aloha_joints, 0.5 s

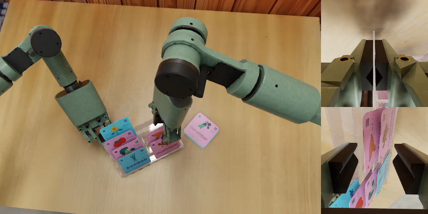R joints -18 100 39 -64 -109 -102 -40, 380 69 125, -23 13 -96, -87 -47 14, 37. L joints 38 73 -45 -66 -95 102 -78, 350 231 34, -61 -34 -72, 48 -88 0, 2. Camera 247 49 781, 28 4 -96, 3 -100 -3
[0.660, 1.267, -0.791, -1.148, -1.658, 1.788, -1.370, 0.02, -0.312, 1.743, 0.684, -1.122, -1.909, -1.783, -0.694, 0.50]

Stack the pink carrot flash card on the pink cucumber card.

[0.653, 1.274, -0.790, -1.145, -1.657, 1.785, -1.379, 0.00, -0.305, 1.744, 0.659, -1.126, -1.903, -1.771, -0.683, 0.51]
